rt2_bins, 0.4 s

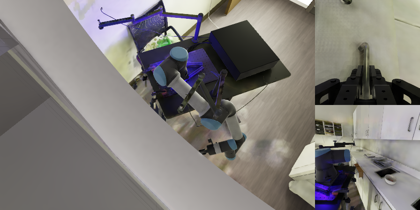R 76 534 74, 92 -19 -34, -37 -19 -91, 8. Camera 447 748 1608, -16 -40 -90, -93 37 0

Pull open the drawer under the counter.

0 112 120 128 128 128 128 255
